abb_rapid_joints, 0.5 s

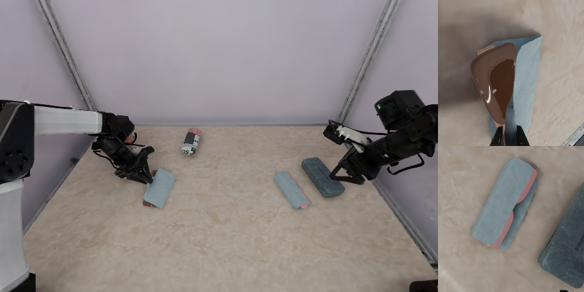R joints 5 75 63 -53 -19 -36, 296 -316 173, 35 37 -86, 71 -70 -1, 60. L joints -10 121 88 -57 32 -1, 369 241 46, -12 -52 -85, -12 -84 53, 8. Camera -87 3 579, 76 0 -64, 0 -100 0
T_ROB_R: MoveAbsJ [5.3,75.3,62.7,-53.0,-19.3,-36.0], vmax, fine, tool0;
T_ROB_R: g_MoveTo 59.6;
T_ROB_L: MoveAbsJ [-10.2,121.5,87.5,-57.1,32.3,-0.9], vmax, fine, tool0;
T_ROB_L: g_MoveTo 8.4;

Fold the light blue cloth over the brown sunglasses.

T_ROB_R: g_MoveTo 59.5;
T_ROB_L: MoveAbsJ [-9.6,121.6,87.1,-56.7,34.8,1.1], vmax, fine, tool0;
T_ROB_L: g_MoveTo 1.8;
